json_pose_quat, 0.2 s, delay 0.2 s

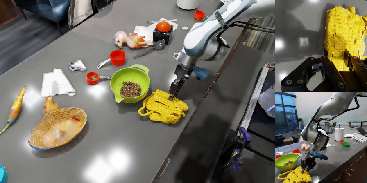R 431 320 30, -1 57 -82, 3 82 57, 37. Camera 292 832 743, 33 -51 -80, -84 -55 0
{"arm": {"position": [0.431, 0.320, 0.030], "rotation": [0.011, -0.014, -0.953, -0.301], "gripper": 0.037}}

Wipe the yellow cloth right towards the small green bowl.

{"arm": {"position": [0.443, 0.300, 0.038], "rotation": [-0.007, -0.022, -0.952, -0.304], "gripper": 0.000}}
